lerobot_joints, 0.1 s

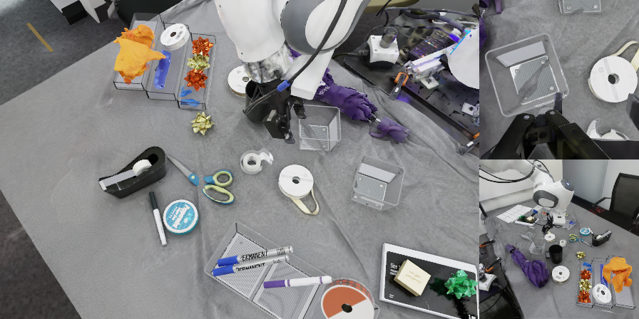R joints -41 32 19 -104 10 116 36, 539 -167 141, -16 42 -89, 93 38 1, 68. Camera 902 52 777, -31 -34 -89, -74 67 0
{"j1.pos": -41.5, "j2.pos": 32.3, "j3.pos": 18.8, "j4.pos": -104.5, "j5.pos": 9.6, "j6.pos": 116.3, "j7.pos": 36.5, "grip.pos": 78}

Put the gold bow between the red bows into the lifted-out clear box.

{"j1.pos": -41.9, "j2.pos": 34.0, "j3.pos": 16.3, "j4.pos": -99.5, "j5.pos": 5.1, "j6.pos": 113.7, "j7.pos": 33.1, "grip.pos": 73}
